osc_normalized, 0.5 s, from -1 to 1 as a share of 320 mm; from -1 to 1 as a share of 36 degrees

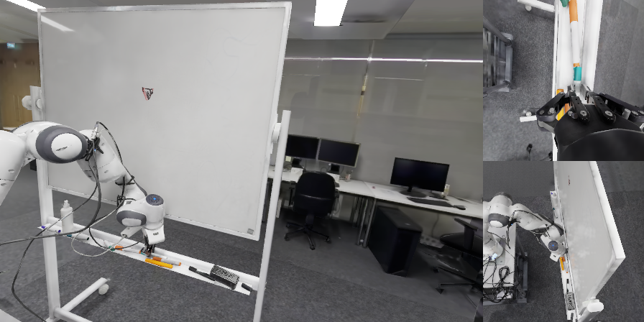R 578 -84 13, 24 24 -94, 96 11 27, 23. Camera -185 -739 702, 93 30 -20, 33 -94 11

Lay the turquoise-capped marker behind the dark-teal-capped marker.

[-0.012, -0.003, -0.016, 0.000, 0.000, 0.000, 0.46]
